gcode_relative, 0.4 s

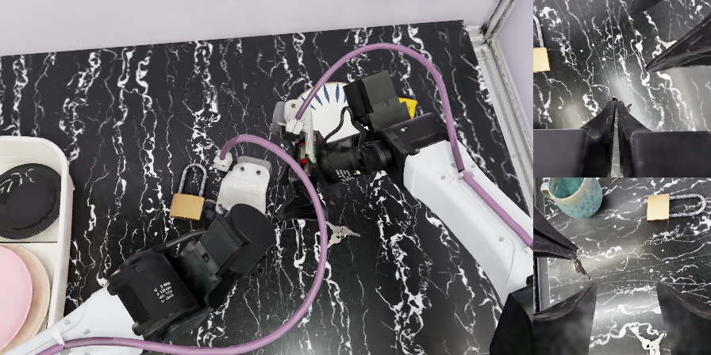R 330 -75 177, 1 87 -49, 96 -15 -24, 61. L 273 -19 179, 68 -32 -66, -37 -93 7, 4. Camera 55 -33 847, 41 -2 -91, -9 -100 -1

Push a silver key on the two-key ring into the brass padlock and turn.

T1 G91 G1 X-0.8 Y2.7 Z-1.5 A0.0 B0.0 C0.0 S59.9
T2 G91 G1 X6.4 Y7.3 Z-13.8 A-13.4 B1.8 C8.6 S0.0
